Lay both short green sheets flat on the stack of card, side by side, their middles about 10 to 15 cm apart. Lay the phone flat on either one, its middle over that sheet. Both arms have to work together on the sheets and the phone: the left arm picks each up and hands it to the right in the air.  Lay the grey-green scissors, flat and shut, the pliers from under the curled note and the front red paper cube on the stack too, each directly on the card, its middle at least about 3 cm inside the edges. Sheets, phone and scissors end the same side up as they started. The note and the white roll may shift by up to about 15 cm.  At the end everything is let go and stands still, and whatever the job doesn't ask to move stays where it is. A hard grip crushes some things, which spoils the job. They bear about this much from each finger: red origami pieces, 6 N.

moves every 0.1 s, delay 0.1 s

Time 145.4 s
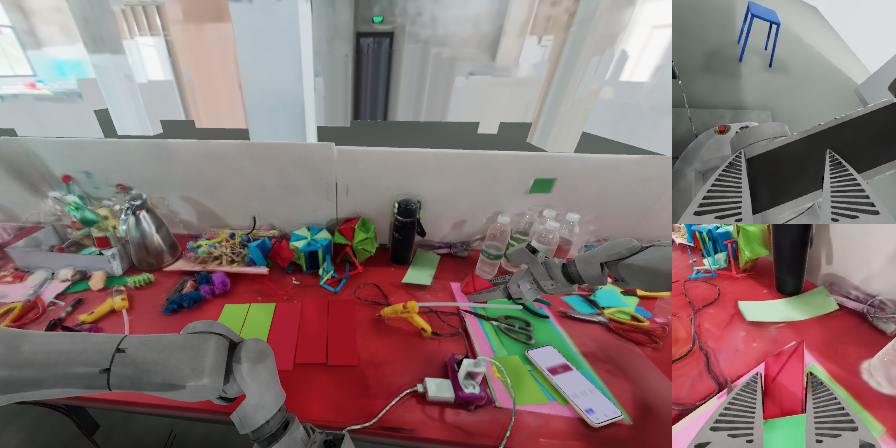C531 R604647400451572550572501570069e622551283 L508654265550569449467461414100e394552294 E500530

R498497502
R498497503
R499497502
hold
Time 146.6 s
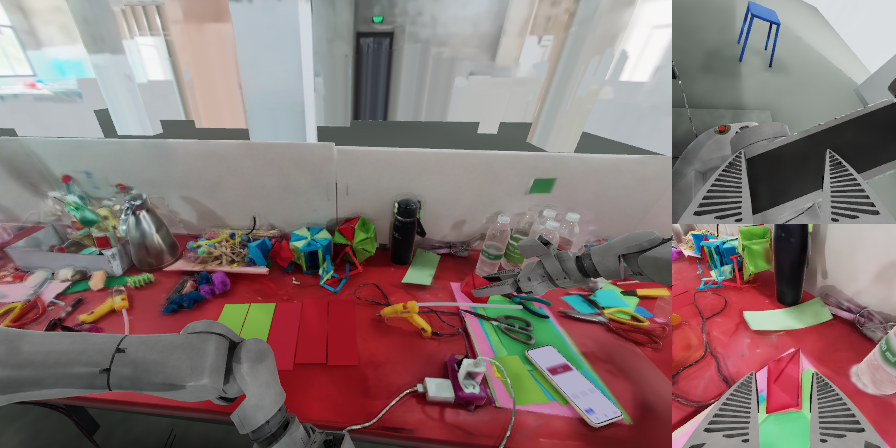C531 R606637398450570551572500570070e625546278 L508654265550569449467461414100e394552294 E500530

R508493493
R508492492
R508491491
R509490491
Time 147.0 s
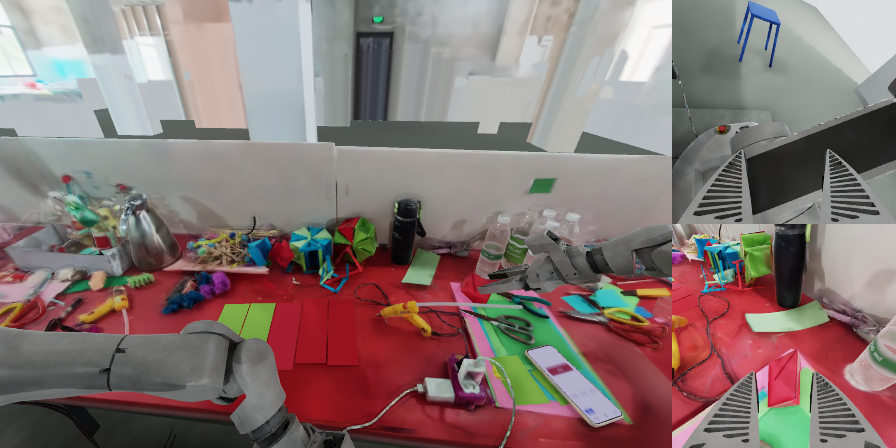C531 R608633396450570551572500570070e627544275 L508654265550569449467461414100e394552294 E500530

R509490491
R509491491
R508491491
R507493493
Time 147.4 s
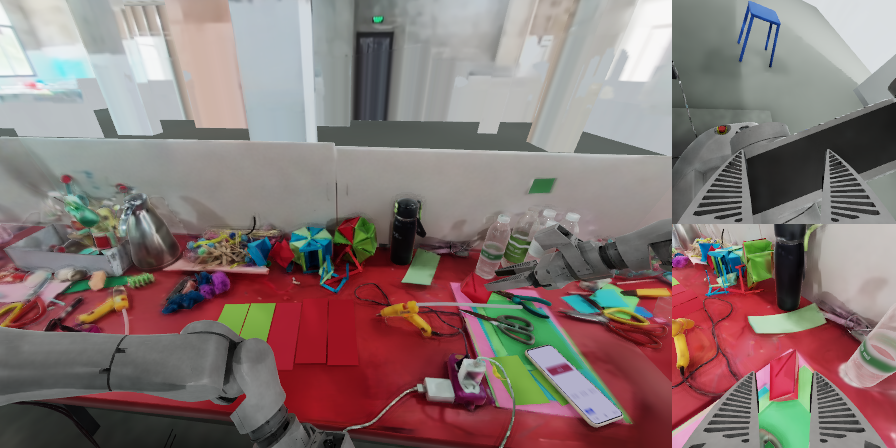C531 R611628393450570551572500570070e628542272 L508654265550569449467461414100e394552294 E500530

R505498495
R503502496
R502504496e500495500
R502505496
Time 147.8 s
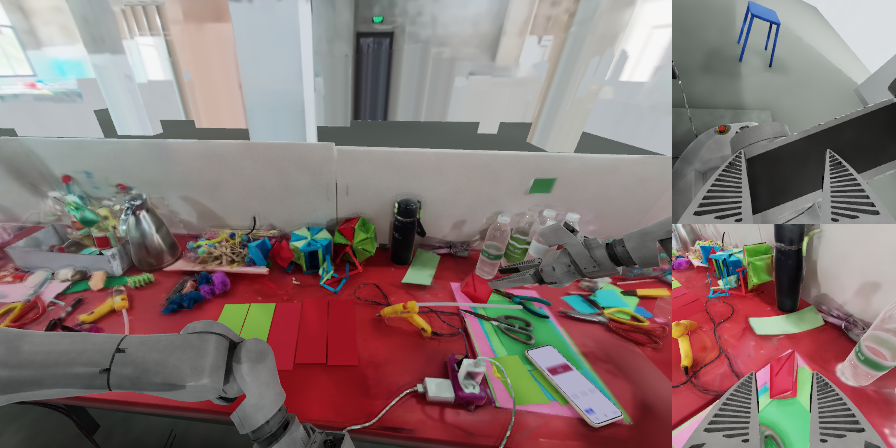C531 R612628391450571550572501570070e629541271 L508654265550569449467461414100e394552294 E500530

R501496504
R501498503
R501502499
R501502499
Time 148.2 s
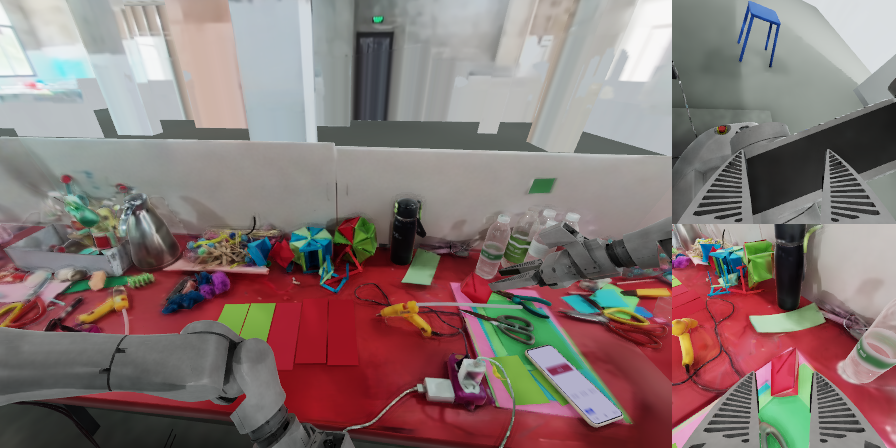C531 R612627392450571551572500570070e629540271 L508654265550569449467461414100e394552294 E500530

R501502499
hold
hold
hold
hold
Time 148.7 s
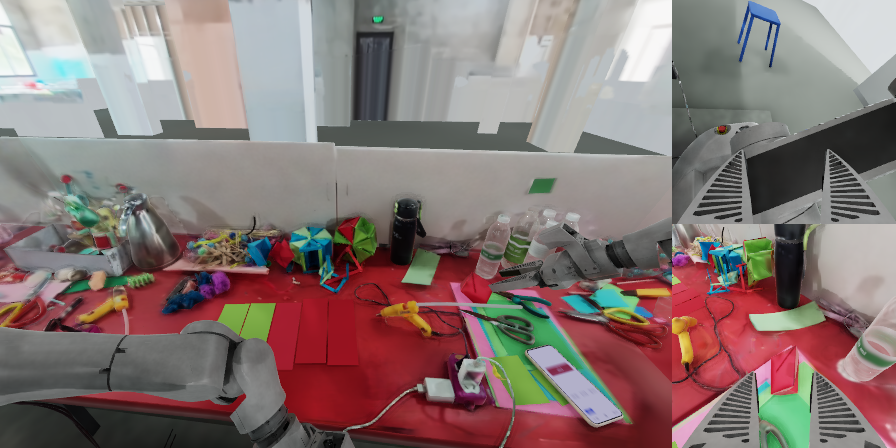C531 R612628392451571550572501570070e629540271 L508654265550569449467461414100e394552294 E500530

hold
hold
hold
hold
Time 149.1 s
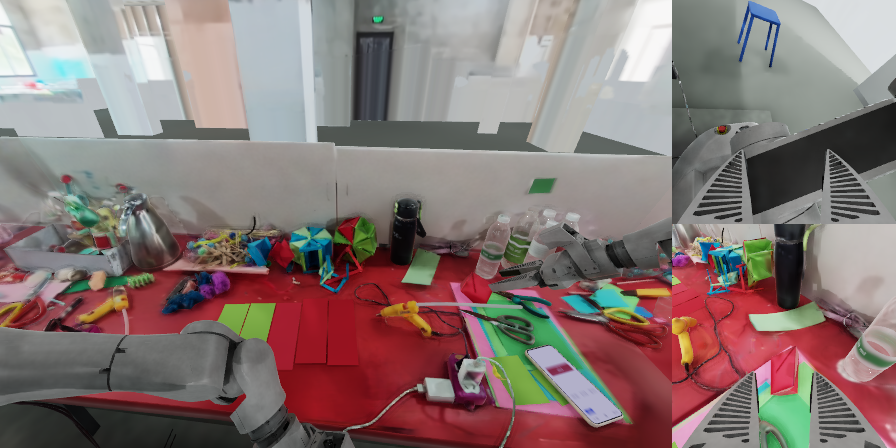C531 R612627392450571550572501570070e629540271 L508654265550569449467461414100e394552294 E500530

hold
hold
hold
hold
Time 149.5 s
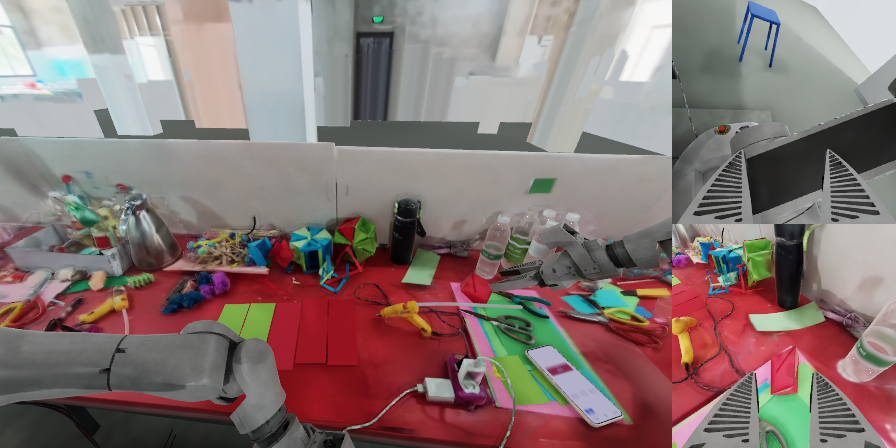C531 R612627392450571550572501570070e629540271 L508654265550569449467461414100e394552294 E500530

hold
hold
hold
hold
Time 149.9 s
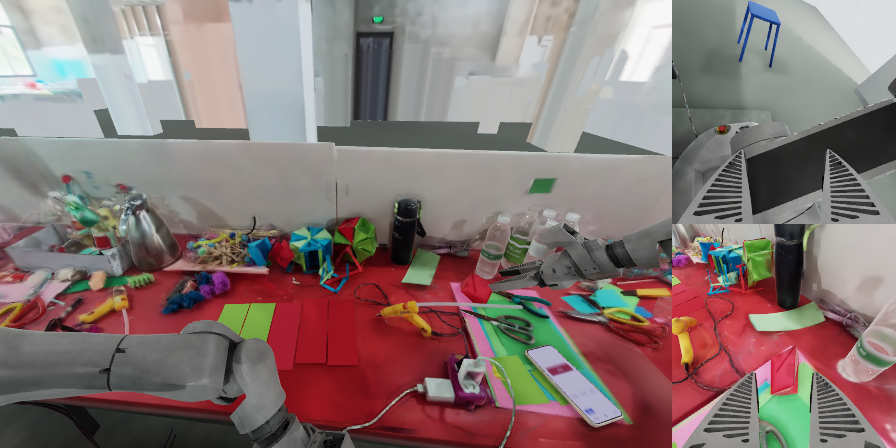C531 R612627392450571550572501570070e629540271 L508654265550569449467461414100e394552294 E500530

done
